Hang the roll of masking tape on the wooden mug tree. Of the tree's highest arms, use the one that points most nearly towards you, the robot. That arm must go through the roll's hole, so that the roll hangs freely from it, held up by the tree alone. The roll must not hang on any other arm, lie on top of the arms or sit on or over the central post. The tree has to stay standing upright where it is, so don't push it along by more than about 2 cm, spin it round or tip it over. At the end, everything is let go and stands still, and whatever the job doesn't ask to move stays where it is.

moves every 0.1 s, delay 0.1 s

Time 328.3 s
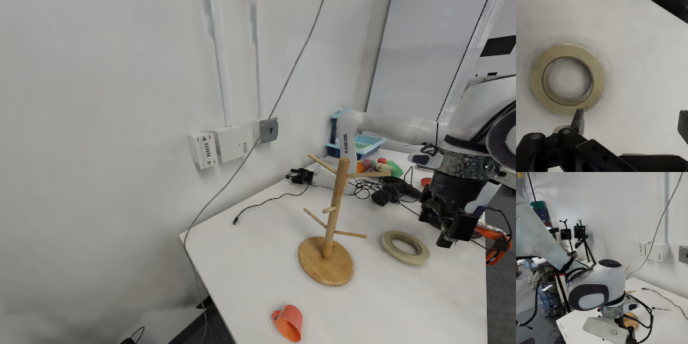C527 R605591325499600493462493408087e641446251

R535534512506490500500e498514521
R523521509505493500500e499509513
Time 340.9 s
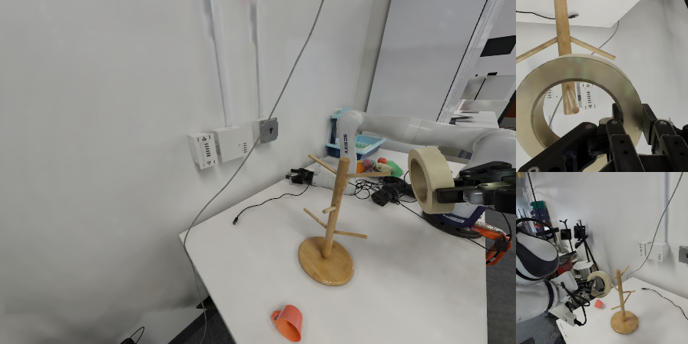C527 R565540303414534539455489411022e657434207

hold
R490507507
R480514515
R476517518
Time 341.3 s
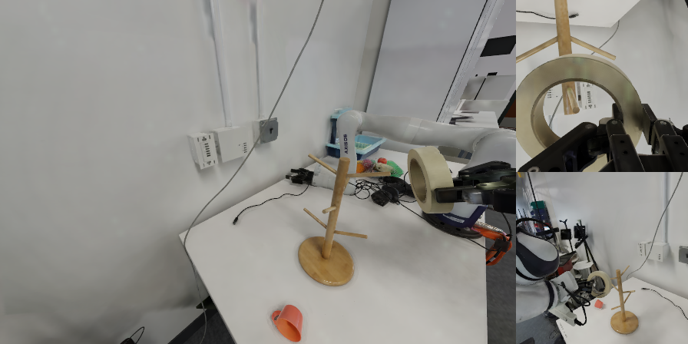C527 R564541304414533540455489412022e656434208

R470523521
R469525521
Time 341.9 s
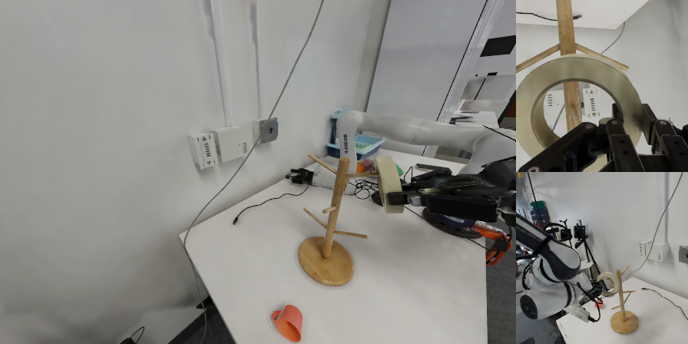C527 R556548312415534540455489412022e649436224

R485508508
R487506505
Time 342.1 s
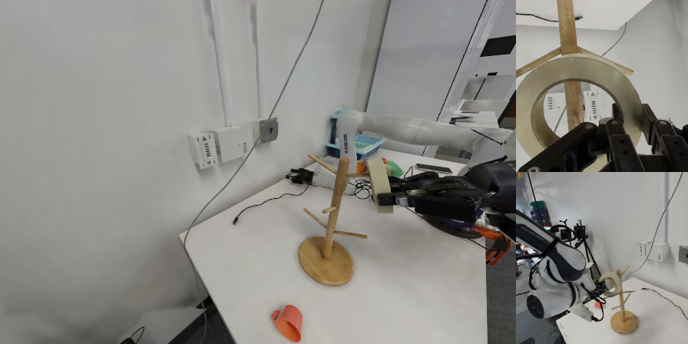C527 R553550314415534540455489412022e646437229

R488505504
R488504503
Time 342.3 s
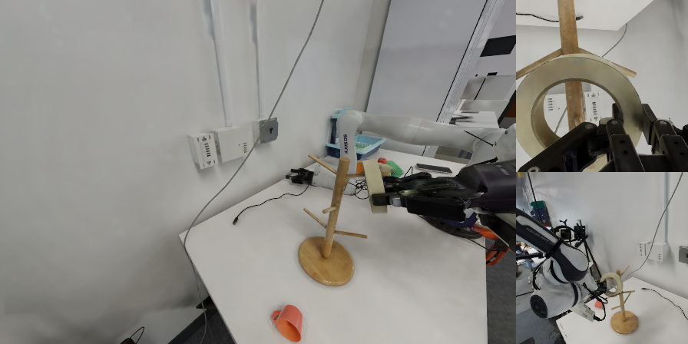C527 R552551315415534540455489412022e646437231

R488504503
R489504503
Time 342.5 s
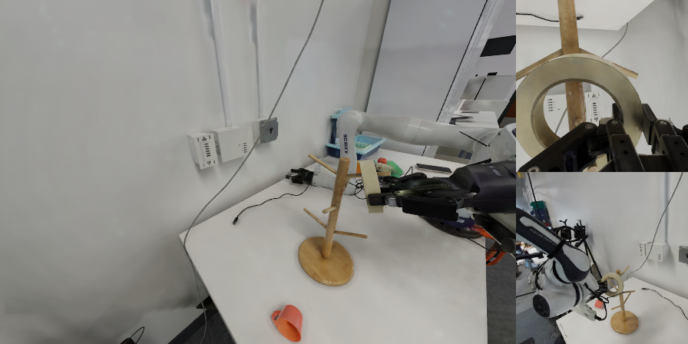C527 R551551317415534540455489412022e645438232

R491504501
R493503500
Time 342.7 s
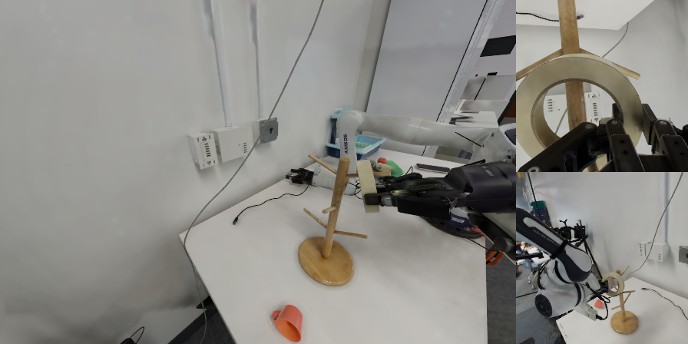C527 R550552318415534540455489412022e644438234

R494502498
R495500497
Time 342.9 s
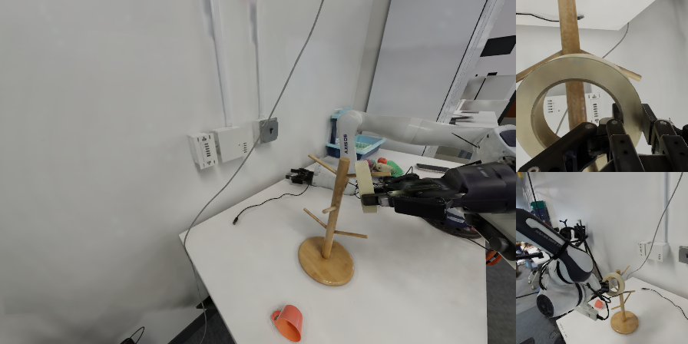C527 R549553318415534540455489412022e644438235

R496499497
R496499496
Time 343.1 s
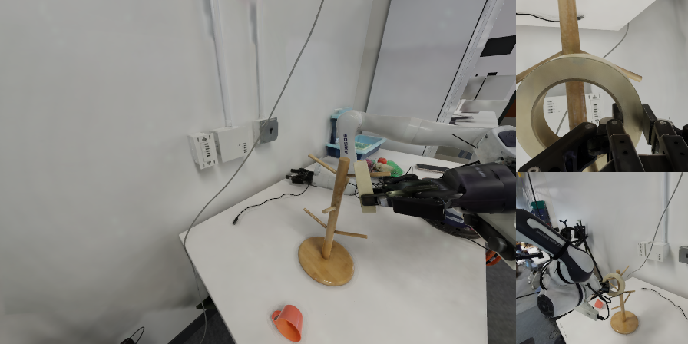C527 R549553318415534540455489412022e644439235

R497499497
R498500498
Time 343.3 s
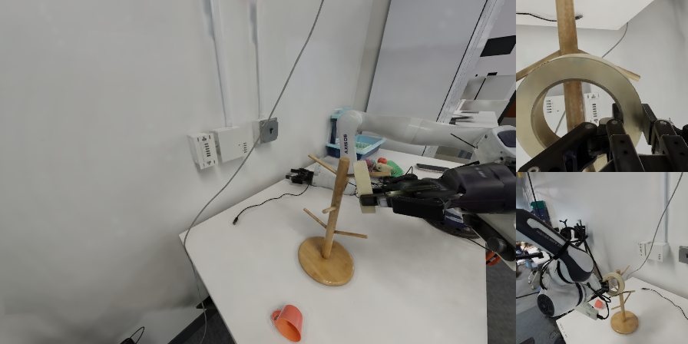C527 R548553318414533539455488411022e643439235

hold
hold
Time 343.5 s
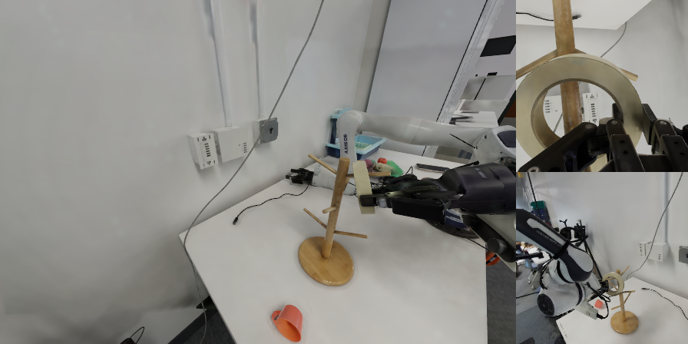C527 R548552317414533539455488411022e643439235

hold
hold
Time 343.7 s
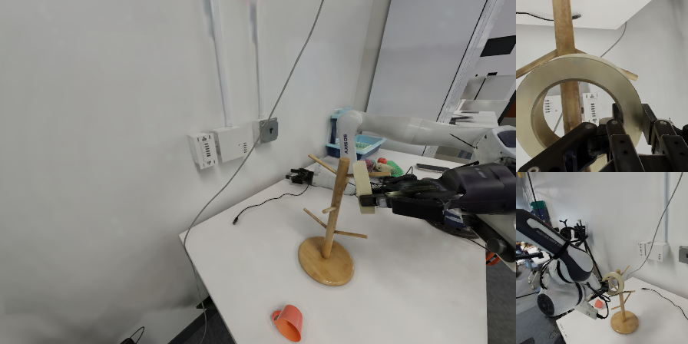C527 R548552317414533539455488411022e643439235

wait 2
R501500500500500499539
R500500500500500499539
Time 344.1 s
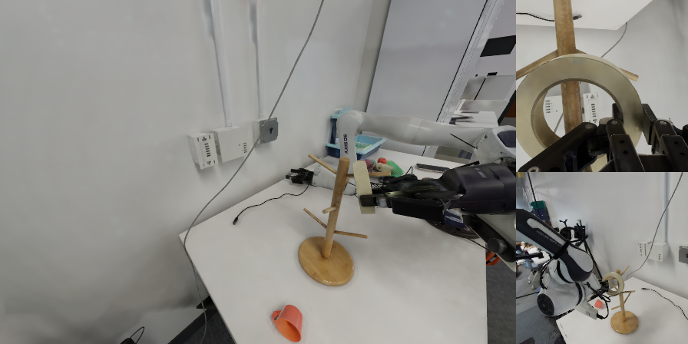C527 R548553317414534539455489411022e643439235

R500500499500500499539
R500500499500500500531
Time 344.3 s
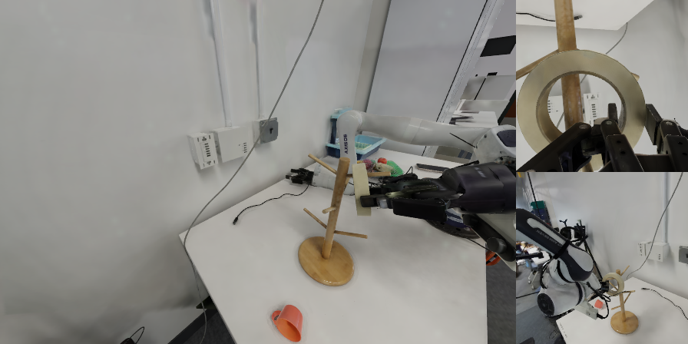C527 R548552318414534539455489411030e643439235

R501501498499500500522
R501501498499500500513
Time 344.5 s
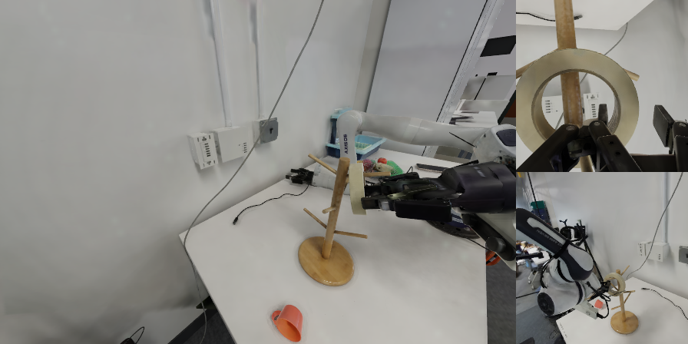C527 R548552318415534539455489411052e643439235

R501501498499500500505
hold
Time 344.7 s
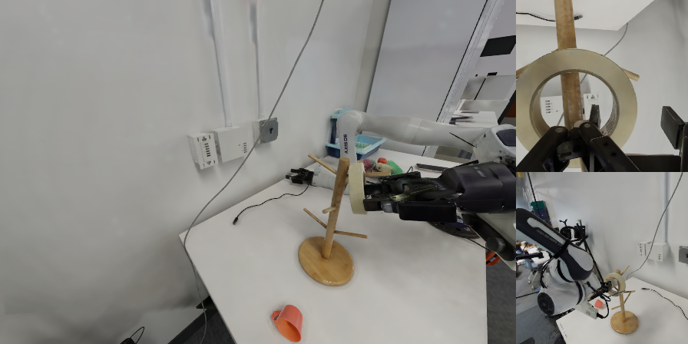C527 R548552318415534539455489411061e643439235

hold
hold
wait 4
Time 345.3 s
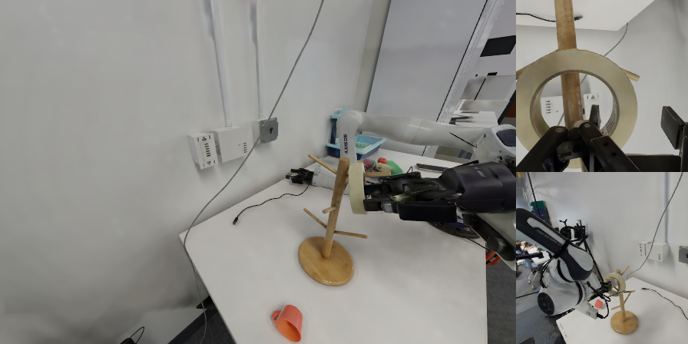C527 R548552318415534539455489412061e643439235

hold
hold
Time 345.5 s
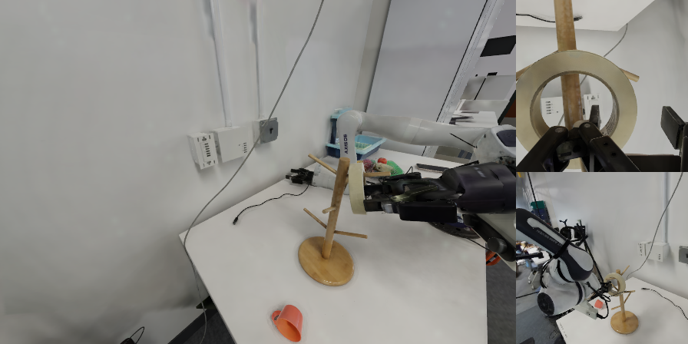C527 R548553317415534539455488412061e643439235

R506497496
R511494492
R522488485
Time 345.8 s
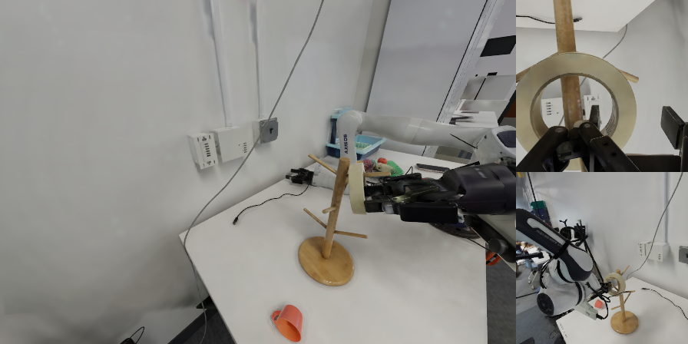C527 R548553317415534539455488412061e643439235

R531482480
R536478478
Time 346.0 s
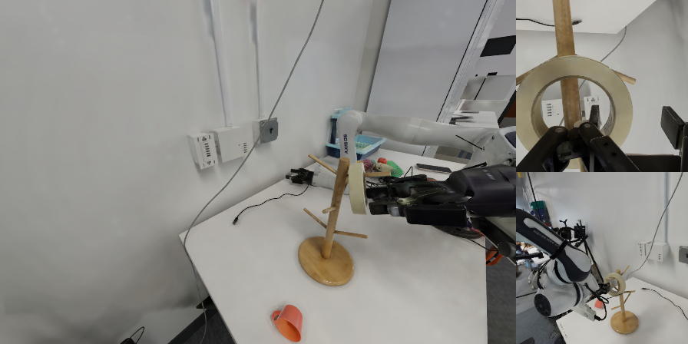C527 R550553315415535539454487412061e645438232

R530479483
R528480485
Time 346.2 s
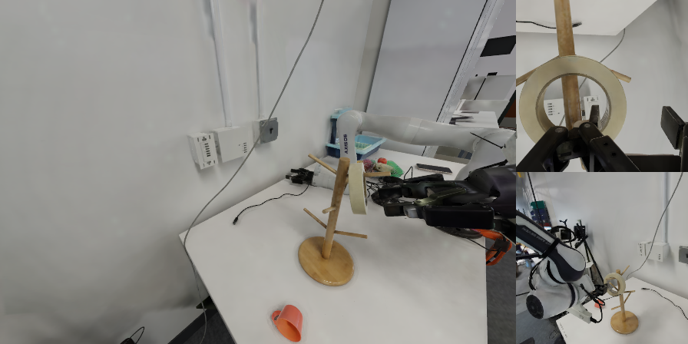C527 R555551312415536539454488412061e647436227

R524482486
R522485487
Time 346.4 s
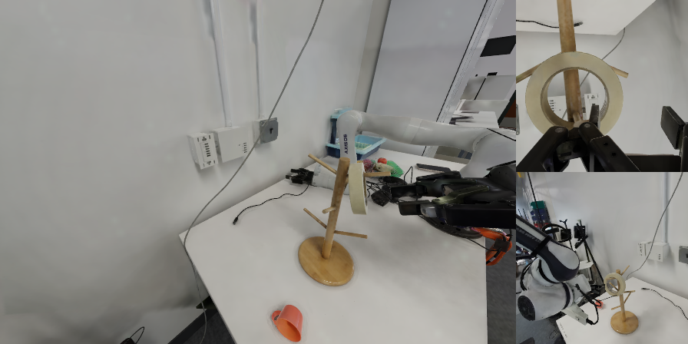C527 R557549311416536540454488412061e649435223

R520486489
R517487490502499502500
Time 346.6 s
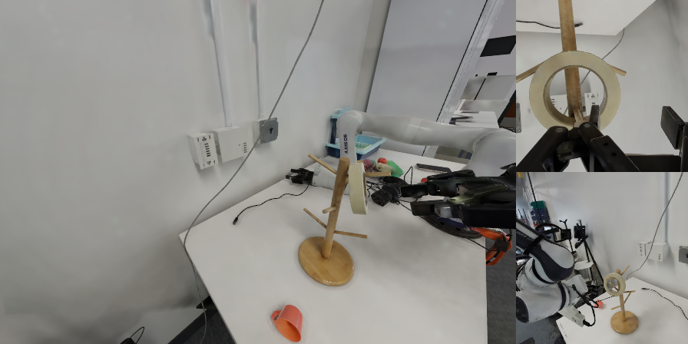C527 R560548309416536540454488412061e651435220

R514488492502499502500
R512489493502498502500
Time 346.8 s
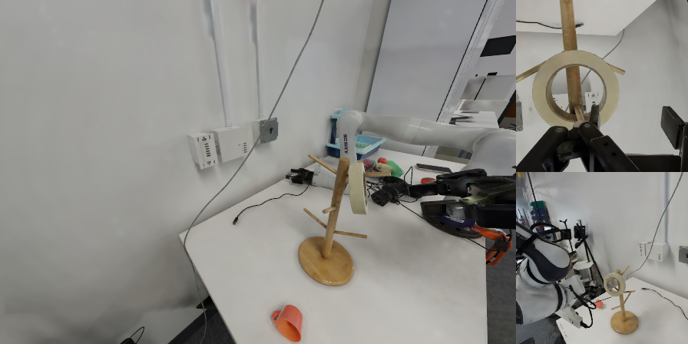C527 R563547307416536540453488412061e652434216

R511489494501498502500
R511489495501498502500
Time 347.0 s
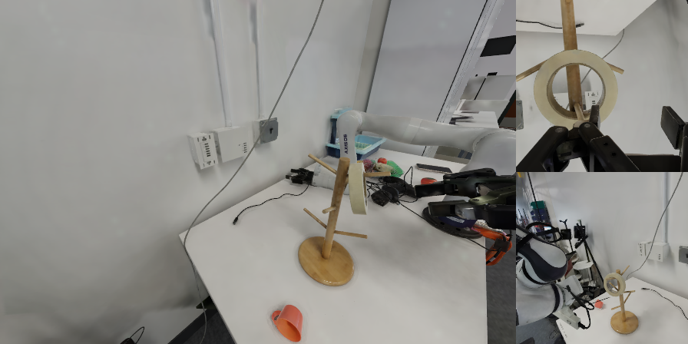C527 R564546306416536540453489412061e653434214

R510489495501498503500
R508491496501499503500
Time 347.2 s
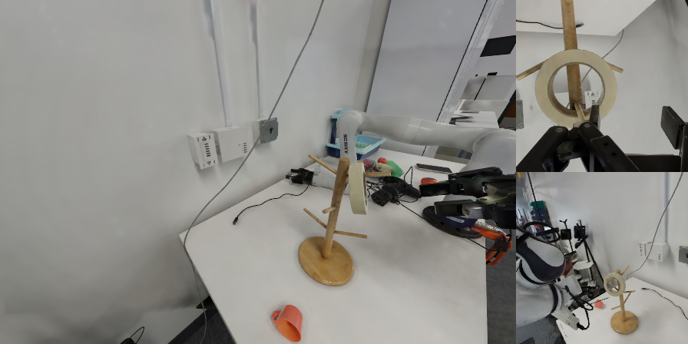C527 R566545305416536540453489412061e654434212

R505492497501499503500
R503493498501498503500
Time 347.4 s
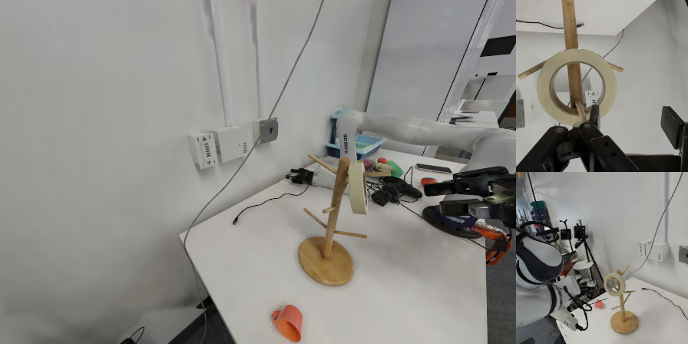C527 R567545305416536540453489412061e655434211

R501493499501498502500
R501494500501498502500
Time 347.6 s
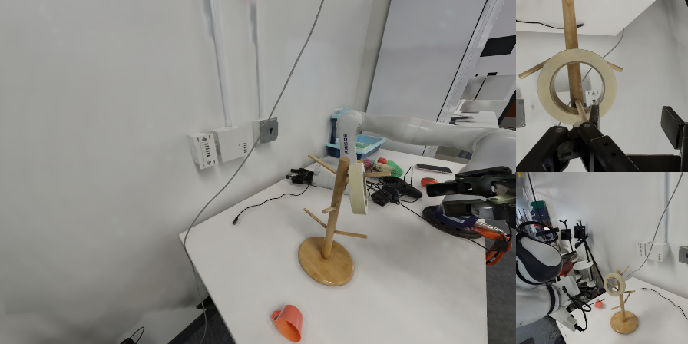C527 R567545305416536540453489412061e655434210

R501494500501498502500
R501495500501498502500
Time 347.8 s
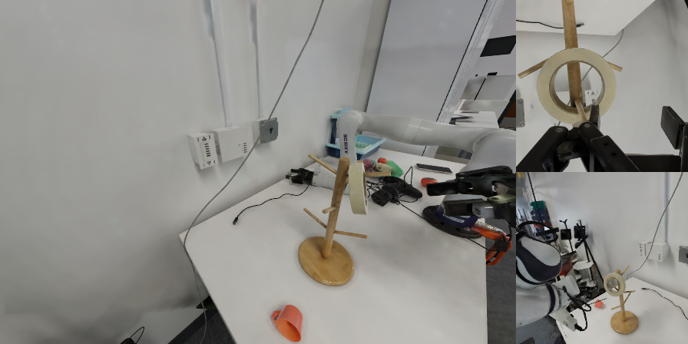C527 R567545304416536540453489412061e655434210

R501497500
hold
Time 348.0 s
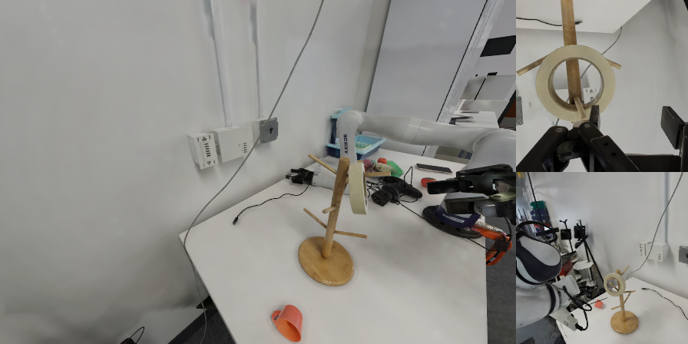C527 R567544304415535539454489412061e656434210

hold
hold
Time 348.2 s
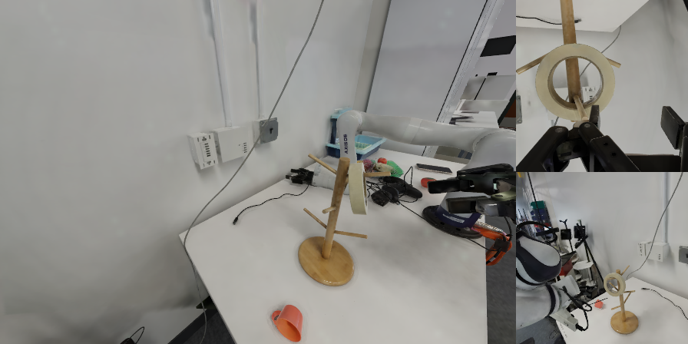C527 R567543304415535539455489411061e656434209

hold
hold
